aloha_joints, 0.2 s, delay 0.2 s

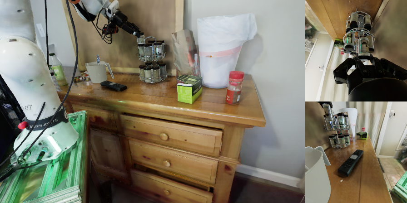R joints 21 9 38 -111 -59 102 118, 467 377 273, 64 -44 -63, 56 83 0, 44. Camera 227 -579 348, 25 85 -46, 94 -32 -8
[0.370, 0.165, 0.672, -1.945, -1.037, 1.778, 2.051, 0.50]

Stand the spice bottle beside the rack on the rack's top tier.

[0.371, 0.183, 0.669, -1.940, -1.041, 1.776, 2.052, 0.04]
